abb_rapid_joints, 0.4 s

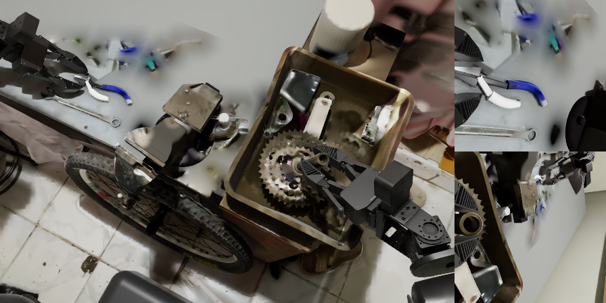R joints -88 -73 103 -107 -69 4 32, 490 -154 901, 33 84 -43, 93 -37 -1, 29. L joints -29 65 -30 -69 22 2 -72, 474 422 749, 24 -63 -74, -93 -36 0, 40. Camera 233 -100 1569, 28 13 -95, 46 -89 1
T_ROB_R: MoveAbsJ [-88.4,-73.0,102.9,-107.5,-69.1,4.3,32.2], vmax, fine, tool0;
T_ROB_R: g_MoveTo 29.1;
T_ROB_L: MoveAbsJ [-29.3,64.7,-30.4,-68.7,22.3,1.9,-72.2], vmax, fine, tool0;
T_ROB_L: g_MoveTo 39.5;

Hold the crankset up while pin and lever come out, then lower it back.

T_ROB_R: MoveAbsJ [-93.6,-72.1,99.2,-103.4,-72.2,9.4,37.3], vmax, fine, tool0;
T_ROB_R: g_MoveTo 0.0;
T_ROB_L: g_MoveTo 40.9;
